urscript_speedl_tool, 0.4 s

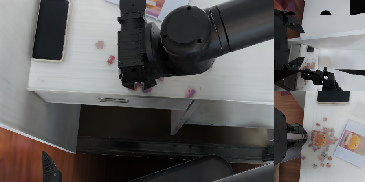R 5 766 215, 0 100 0, 100 0 2, 19. L -227 640 52, -14 26 95, 99 2 14, 108. Camera 797, 0 97 25, 100 0 0

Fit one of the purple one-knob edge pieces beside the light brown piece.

speedl(in_tool([0.002, -0.022, 0.000, 0.00, 0.00, 0.33]), a=5) # right
rq_move(219) # right
speedl(in_tool([0.000, 0.000, 0.000, 0.00, 0.00, 0.00]), a=5) # left
rq_move(0) # left
